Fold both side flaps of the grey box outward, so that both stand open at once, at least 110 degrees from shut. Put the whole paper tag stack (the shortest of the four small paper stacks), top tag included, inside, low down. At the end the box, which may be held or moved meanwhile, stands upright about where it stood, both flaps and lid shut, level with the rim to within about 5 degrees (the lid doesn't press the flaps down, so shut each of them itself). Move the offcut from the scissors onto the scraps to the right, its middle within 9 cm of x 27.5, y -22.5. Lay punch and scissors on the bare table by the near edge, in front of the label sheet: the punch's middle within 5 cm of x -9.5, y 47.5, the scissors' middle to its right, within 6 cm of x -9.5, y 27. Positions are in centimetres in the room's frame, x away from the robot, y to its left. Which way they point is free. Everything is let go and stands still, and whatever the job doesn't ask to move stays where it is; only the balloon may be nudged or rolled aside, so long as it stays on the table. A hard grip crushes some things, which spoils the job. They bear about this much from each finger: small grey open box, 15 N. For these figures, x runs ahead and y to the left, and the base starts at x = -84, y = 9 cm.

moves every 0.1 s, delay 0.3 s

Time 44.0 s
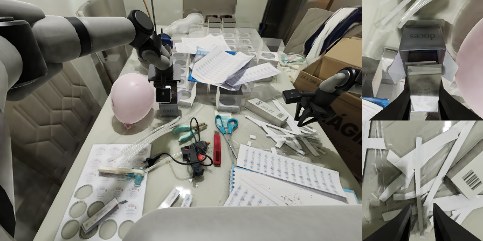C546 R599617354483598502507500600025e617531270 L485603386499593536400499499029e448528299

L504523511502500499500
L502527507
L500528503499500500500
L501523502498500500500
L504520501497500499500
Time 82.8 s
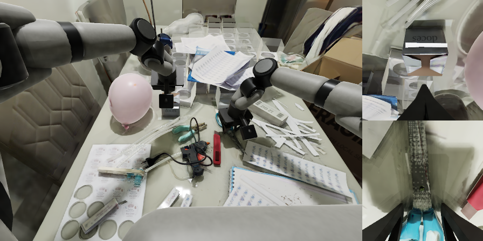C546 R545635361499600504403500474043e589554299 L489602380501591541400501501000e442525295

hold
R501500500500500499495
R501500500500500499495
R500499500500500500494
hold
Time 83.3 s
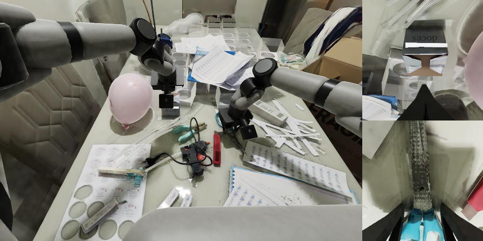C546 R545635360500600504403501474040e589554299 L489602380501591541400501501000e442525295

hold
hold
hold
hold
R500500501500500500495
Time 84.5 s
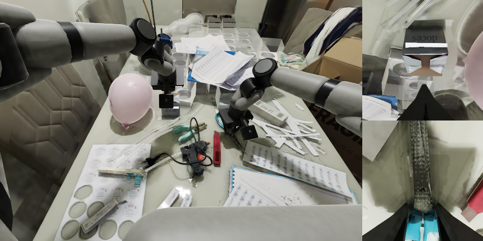C546 R545635360500600504404501474034e590554299 L489602380501591541400501501000e442525295

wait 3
R500499500500502500500
R499498499500504500500
R498499497500506500500
R499500496500506500500
R498499496500506500500
R498500495500506500500
R498500495500506500500
R498500495500506500500
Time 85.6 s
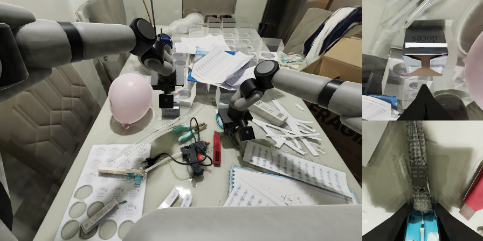C546 R545635359500600504401500484033e591553298 L489602380501591541400501501000e442525295

R498500496500503500500
R499500497
R499500498
R499500498
R499500498
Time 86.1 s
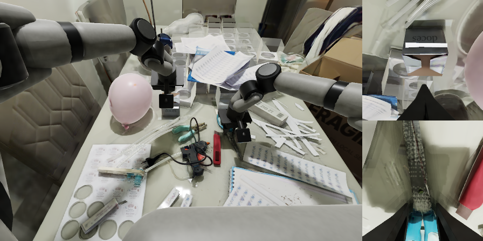C546 R544635358500600504400500491032e593552297 L489602380501591541400501501000e442525295

hold
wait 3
R498496504
R497492509
R498478511
R497464510
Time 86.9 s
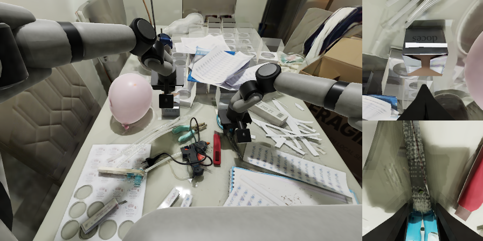C546 R544634358500600504400500491032e593551297 L489602380501591541400501501000e442525295

R498470510
R508473505502501499500
R517473499500503499500
R518474500
R524482503502504500500 L513502493499499500500
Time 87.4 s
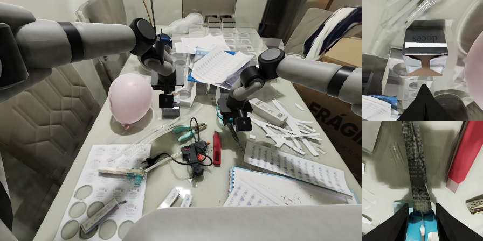C546 R543624360499600503400500491032e593545297 L489602380501591541400501501000e442525295

R528493498501506500500 L525504485498498500500
R536497496500508500500 L534506480497499500500
R525498497500506501500 L527503487
R523498497501505501500 L526503488499499500500
R526498496501506502500 L528504485498498500500
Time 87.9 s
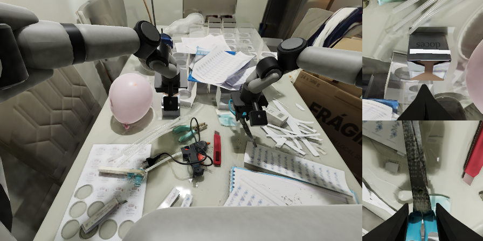C546 R556617359502600503400502499032e599539293 L495604376499592538400500498000e443525295

R534499494500508501500 L534506480497498500500
R527501496500506500500 L528503486
R523500496500505501500 L526504486498500499500
R525500496501506502500 L528505484497498499500
R535500495501508501500 L533507481497498500500
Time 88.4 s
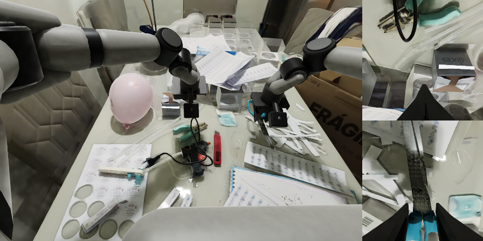C546 R571616356502600503401502510032e606536286 L509605369499594535400500496000e447526298

R527499497501506500500 L528506484
R525498499501505500500 L528506484498500499500
R528497499501506501500 L529507483497498500500
R536498497501508501500 L533509479496498500500
R529499498501506500500 L528506482497500499500
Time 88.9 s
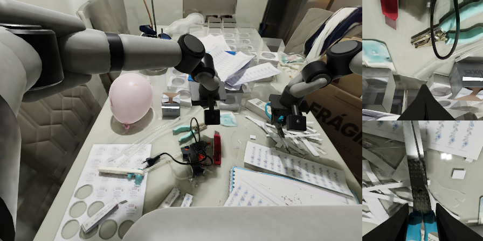C546 R582616353502600503402501519032e610533281 L520606363498594533400500493000e452528300

R528499497501506500500 L526506483497499499500
R530498497501506501500 L528507483497497500500
R540498495500508500500 L534510479496498500500
R529498498500506500505 L526507484
R525499498501505500500 L523508486498499500500
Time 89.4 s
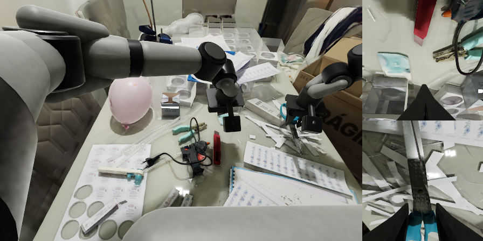C546 R595616351501600503404500528032e612532277 L533609356497596529401500489000e457531303

R529498497501506501500 L525510486497497500500
R539498494501508500500 L533513481496498500500
R529498497501506500500 L525508484
R511499500 L524510486498499499500
R500499503 L526514486497497499500
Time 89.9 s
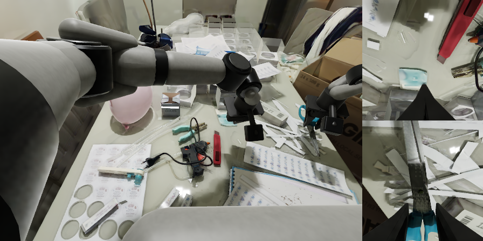C546 R613616348503600503408502540032e614531274 L548613348497597524401500487000e467536306

R498499503 L530518483497498500500
R499499503 L526513484497500500500
R499499503 L522510489
R499499503 L518510492499498500500
R499500501 L515510493499498500500
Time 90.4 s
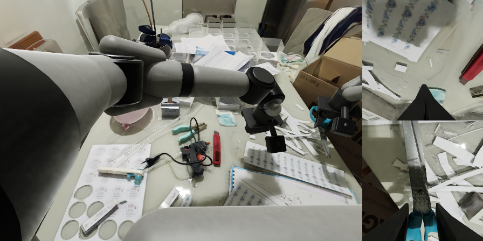C546 R615615348502600503409501541032e615531273 L560618342497598520401500485000e476542307

L514508491
L512506494499499499500
L509506495
L507505496
L506504496499500500500
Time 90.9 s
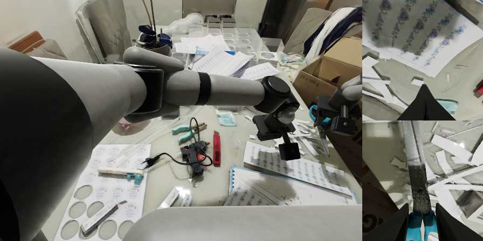C546 R614615348502600503409501541032e615531273 L565622340497598519402500483000e482545307

L506504497
L506504497
L507503496
L505503496
L502503498
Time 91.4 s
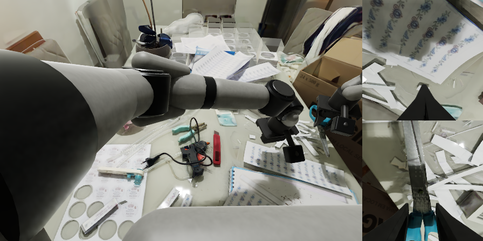C546 R614615348502600503409500541032e615531273 L568623339497598518402501482000e485546306

L500502499e504497500
Le503497500
L502500500
L503499500
hold
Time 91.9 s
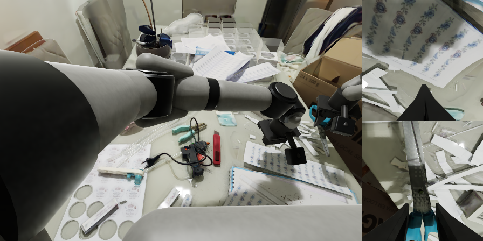C546 R614615348502600503409500541032e615531273 L568624338496598517402499482000e486546306

hold
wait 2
L503508502
L504515503
L503518502
L502516499
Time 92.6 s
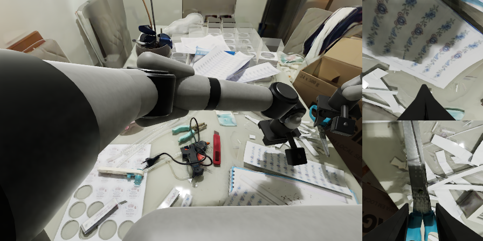C546 R614615348502600503409500541032e615531273 L569625339497598518402500481000e487547306

L502512500
L501511499
L501510499
L501507498
L500506498
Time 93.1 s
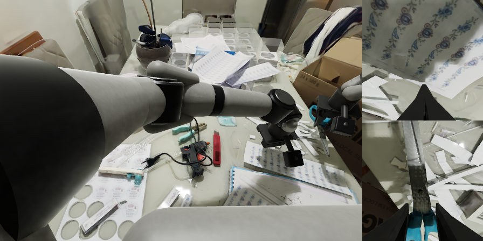C546 R614615348502600503409500541032e615531273 L570631340497598518402501481000e489550305

L500507498
L499509499
L499508499
L499505498
L498504498
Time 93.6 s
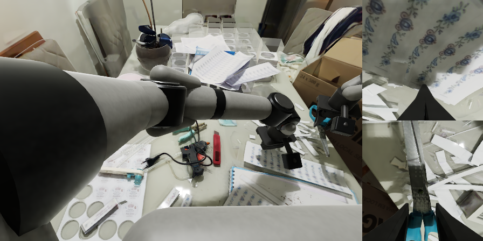C546 R614615348502600503409500541032e615531273 L571634340497598518402501481000e490551305

L498504498
L498504497
L498504498
L498504498
L498504498
L498504498
L498504498
L498504498
L495504496
L491504495
L489503494
L486504497
L485503498
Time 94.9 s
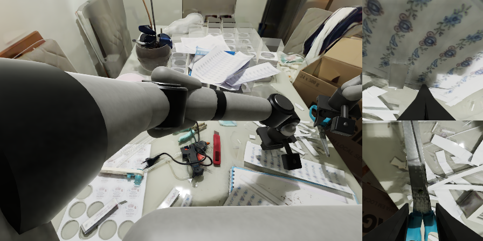C546 R614615348502600503409500541032e615531273 L571634338498598518401501483000e490551305

L485503498
L484503498
L485503498
L488503500
L492503501
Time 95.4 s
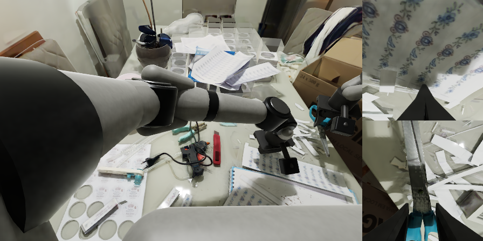C546 R614615348502600503409500541032e615531273 L568634336499598518401502483000e486551306

L491488502
L488474502
L488463504
L492459504
L496473505
